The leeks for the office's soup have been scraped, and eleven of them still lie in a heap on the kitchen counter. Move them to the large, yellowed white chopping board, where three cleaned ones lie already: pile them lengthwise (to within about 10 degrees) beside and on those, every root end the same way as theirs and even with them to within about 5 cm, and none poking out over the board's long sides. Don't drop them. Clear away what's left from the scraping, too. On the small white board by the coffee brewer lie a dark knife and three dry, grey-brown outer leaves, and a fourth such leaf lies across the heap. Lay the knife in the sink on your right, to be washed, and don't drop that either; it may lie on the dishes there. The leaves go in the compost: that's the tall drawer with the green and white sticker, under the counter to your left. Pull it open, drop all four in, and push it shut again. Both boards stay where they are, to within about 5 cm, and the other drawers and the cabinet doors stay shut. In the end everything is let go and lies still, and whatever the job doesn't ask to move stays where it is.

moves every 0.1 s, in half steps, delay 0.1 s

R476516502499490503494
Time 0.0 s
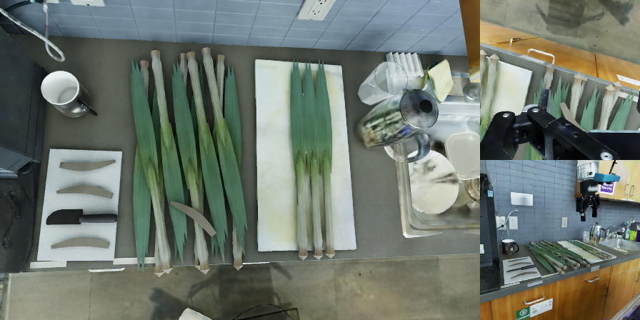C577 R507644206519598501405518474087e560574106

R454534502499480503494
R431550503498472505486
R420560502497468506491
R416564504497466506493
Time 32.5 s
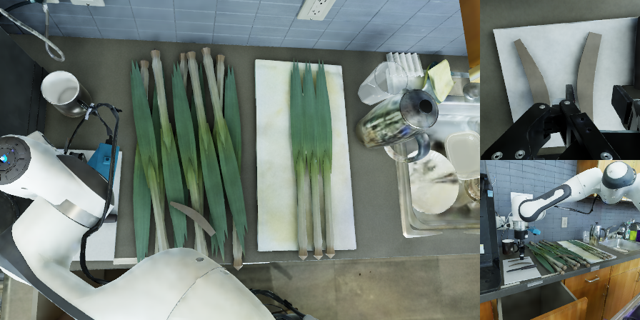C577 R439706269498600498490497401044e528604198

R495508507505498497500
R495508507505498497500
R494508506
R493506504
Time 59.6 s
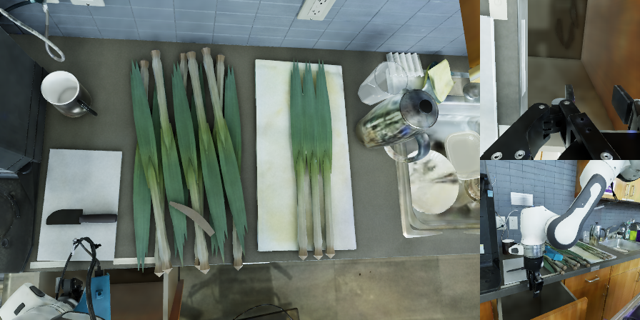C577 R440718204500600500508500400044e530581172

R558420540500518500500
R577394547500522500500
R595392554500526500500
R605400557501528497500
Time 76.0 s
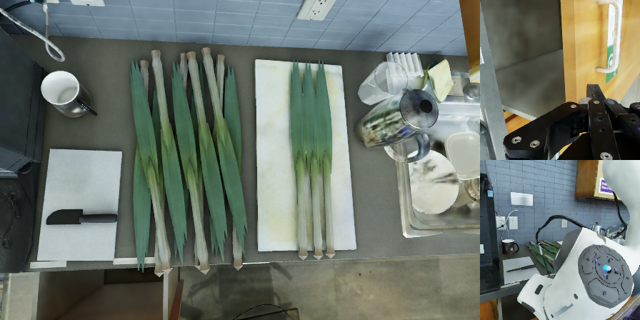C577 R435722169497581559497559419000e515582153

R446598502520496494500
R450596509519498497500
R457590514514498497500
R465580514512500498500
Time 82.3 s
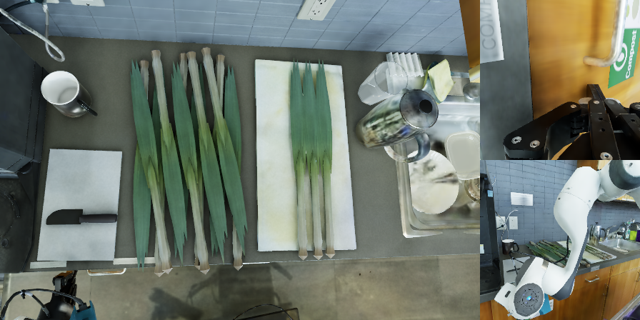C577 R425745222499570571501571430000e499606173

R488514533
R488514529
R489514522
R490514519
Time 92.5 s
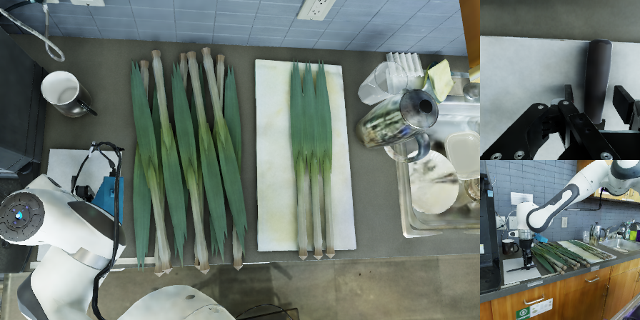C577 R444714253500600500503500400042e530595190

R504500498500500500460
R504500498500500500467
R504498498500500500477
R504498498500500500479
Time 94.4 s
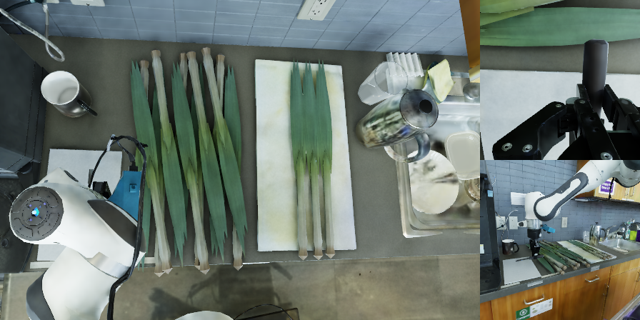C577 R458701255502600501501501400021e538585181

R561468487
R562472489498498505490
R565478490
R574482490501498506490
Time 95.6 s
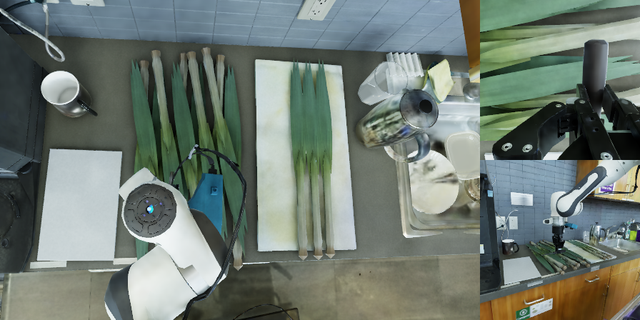C577 R495698253503600498497498400021e548574166

R560486506504498507490
R563486507506498506490
R566486508506498506490
R574488508506500506490
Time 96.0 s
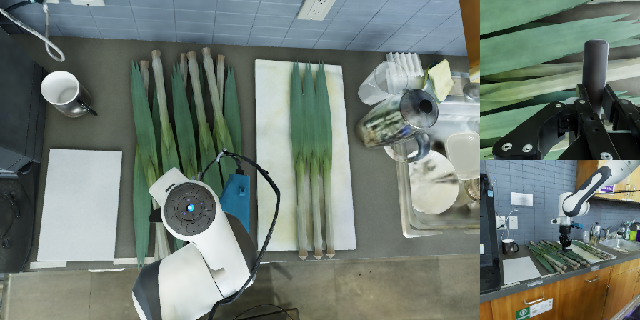C577 R507698253503600497496498400021e550572161

R559488509506498506490
R561488508506498506490
R564488509506498508490
R574486510506500508490
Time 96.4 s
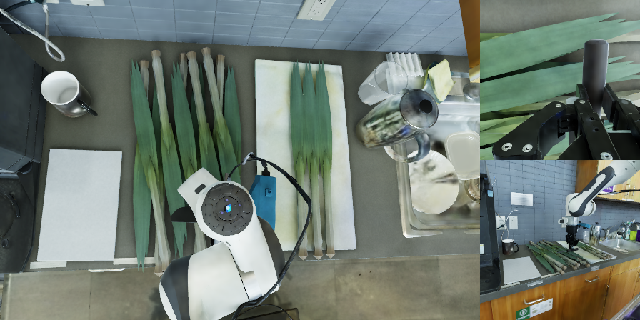C577 R520698253503600497494497400021e551571157

R559486512506498506490
R563486512506498506490
R564488513506498506490
R573488513506498506490
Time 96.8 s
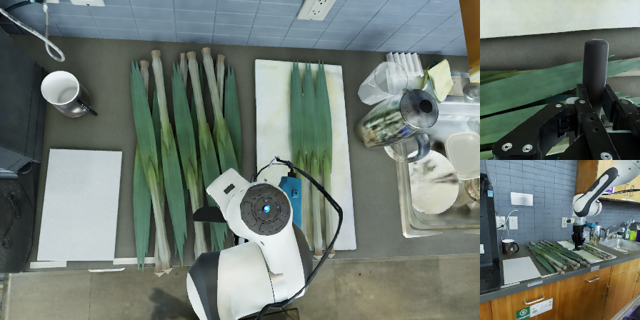C577 R532697253502600497492497400021e553570155

R559488513507498505490
R562488514507498505490
R565488515507498505490
R574488515506500506490
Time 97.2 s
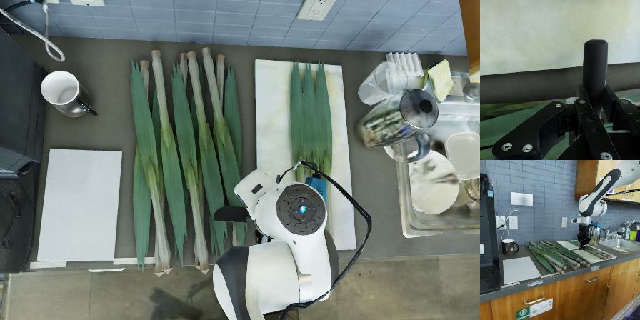C577 R544697253502600497491498400021e554570153

R560490515506498506490
R563490516506498506490
R568490516506498503490
R576490518506498503490
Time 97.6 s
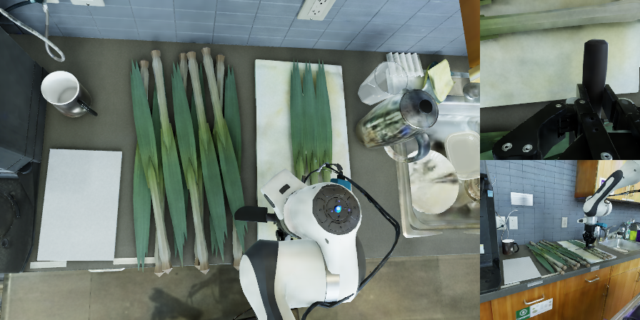C577 R556697253502600497489497401021e556570152

R562490519506498503490
R567490519506498503490
R572490520506498503490
R582490522506498503490
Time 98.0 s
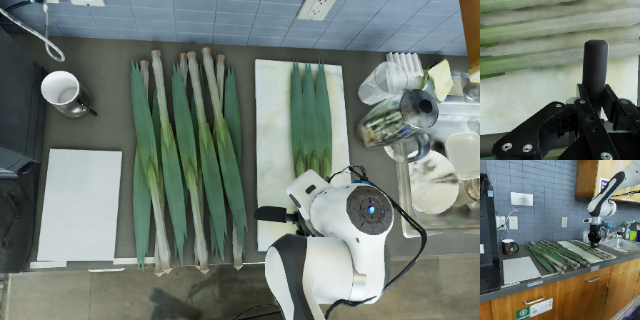C577 R568697252501600497487497401021e558570152

R569490522506498503490
R571490526505498502490
R574490528507496501490
R583490532507496501490
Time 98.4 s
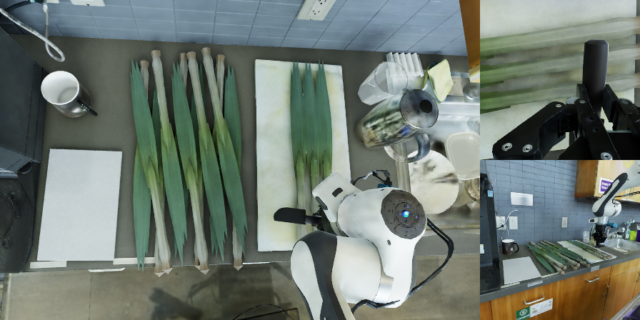C577 R579696251500600497485497401021e560570152

R573492534505496502490
R578494535
R583498537503496501490
R592500537
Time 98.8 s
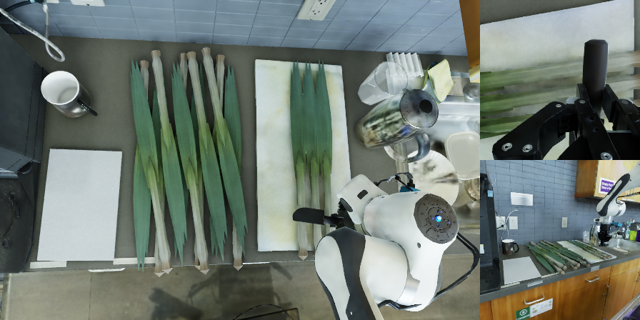C577 R591695251500600499484499401021e562570153

R580500534503496501490
R582500535502498499490
R586500533
R596498535
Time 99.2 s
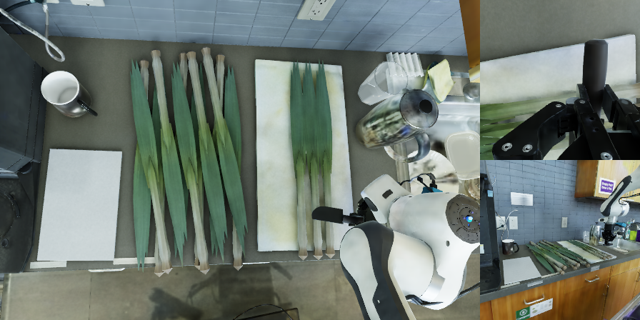C577 R603695252500600499482499402021e565571156

R581498533
R585500532500498500490
R589502531500500500490
R598502531498502501490
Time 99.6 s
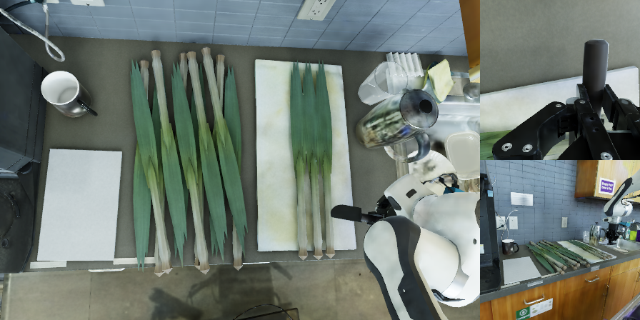C577 R615695253501600501480501402021e569572158

R584502530
R587504531498502501490
R588504532498504501490
R597506532499506503490
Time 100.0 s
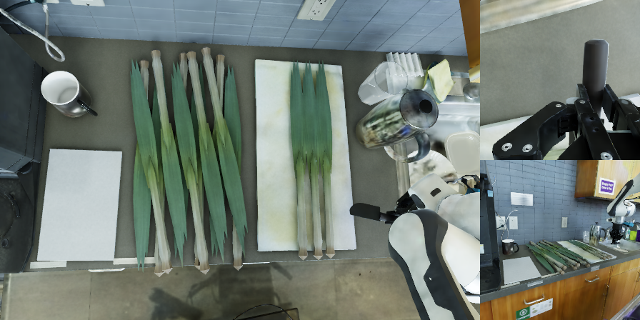C577 R627695253501600500476501403021e573574162

R582504531
R586506533499506503490
R587508535499508503490
R595510538499512503490
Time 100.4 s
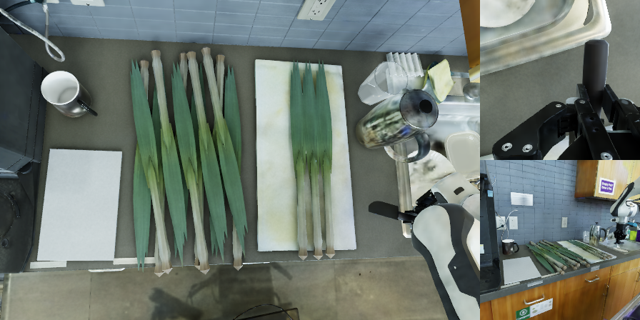C577 R640696253501600500471500404021e578576166

R581510536499510503490
R581516541500512504490
R584520546502514504490
R591524551502518504490
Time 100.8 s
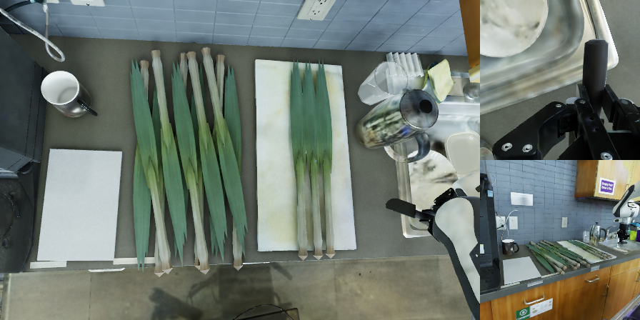C577 R652697254502600499464500407021e583580170

R573522547502514504490
R571532553500516504490
R571538560500520504490
R579544567502522504490
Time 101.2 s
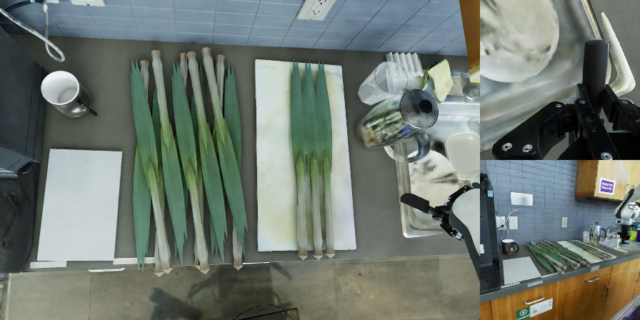C577 R662700257502600499456500410021e589585176

R567540562502518504490
R570544562502520504490
R573546565503522505490
R581550570503524505490
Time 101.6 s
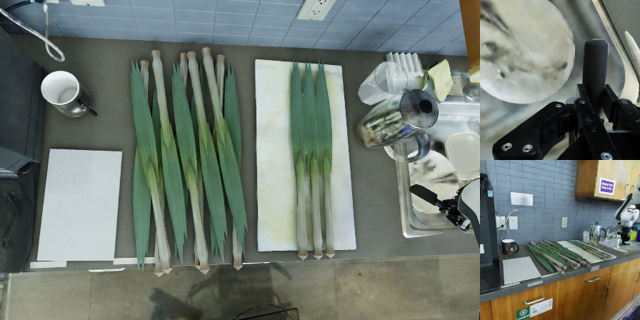C577 R672705262502600499446500416021e595593182

R568544563502518504490
R571550564502518504490
R569556565502520504490
R575560569502522504490
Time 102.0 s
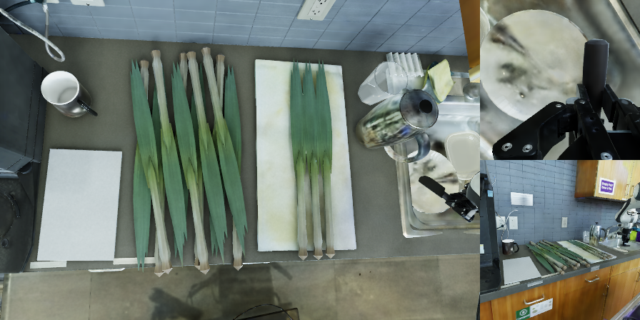C577 R682710267501600499438500422021e601603187

R560552561502516504490
R553566556504514503490
R546580552504512503490
R545590551504510503490
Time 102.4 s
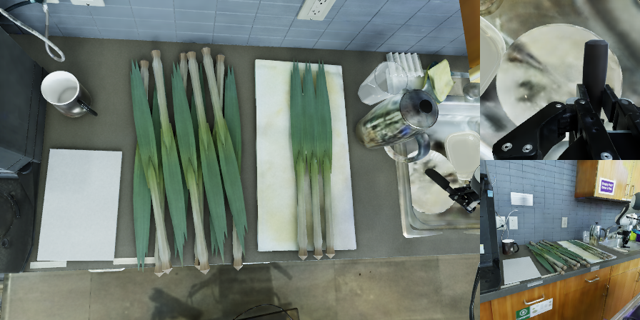C577 R690718271501600499431500427021e607616192

R535598545504506503490
R528596539504504503490
R519588535
R513572534
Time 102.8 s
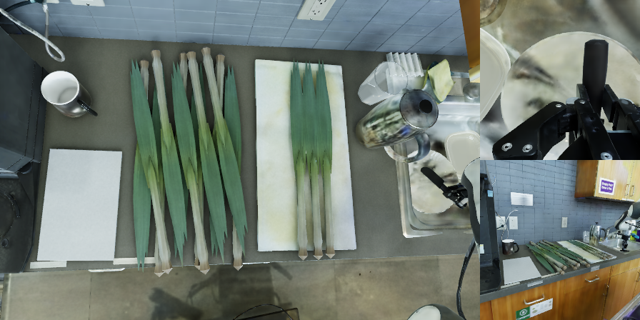C577 R694730273501600498429499430021e610627195

R509558534506500503490
R505546531506500503490
R503540528506500503490
R501536527505500504490
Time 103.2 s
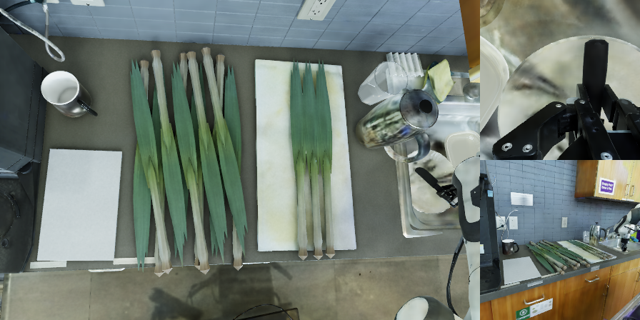C577 R696737274501600498429499430021e612635196

R500534525505500504490
R497534524505500504490
R496534522506500503490
R495534521505500504490
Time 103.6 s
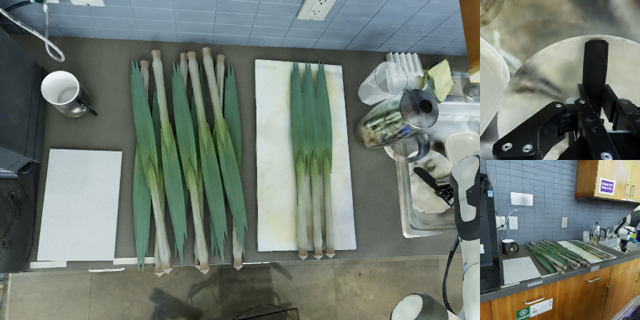C577 R696740275502600497429499429021e612638196

R494530519505500504490
R494528519505500504490
R493526517505500504490
R492524515505500504490
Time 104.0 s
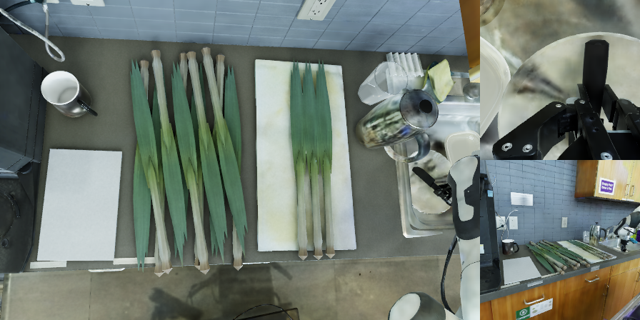C577 R696740275502600498429500429021e613640196

R492524515505500504490
R492524515505500504490
R494520514505500504490
R500500500500500500490
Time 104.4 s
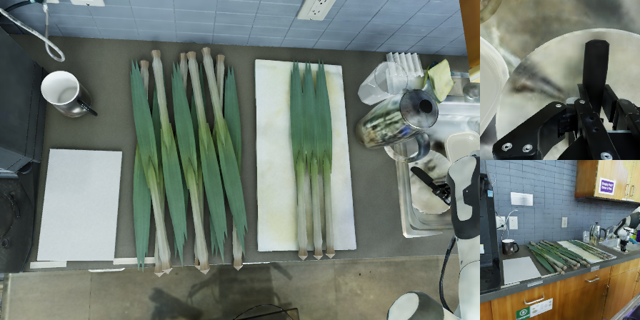C577 R696741275501600498429499430021e613640196

hold
hold
hold
R500500500500500500514
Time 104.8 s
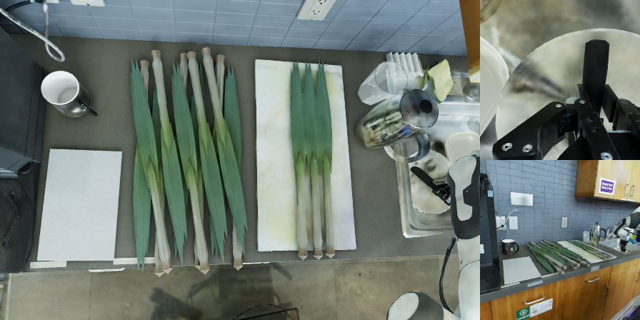C577 R696741275501600498429499430021e613641196

R500500500500500500511
R500500500500500500511
hold
hold
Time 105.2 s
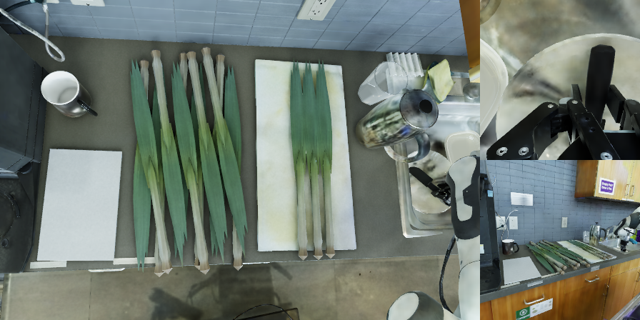C577 R696742275501600498429499430032e613641196

R499498503
R499498503
R499498503
R499498503
R499498503
R499498503
R499462503
R499428503
R485386492501500502506
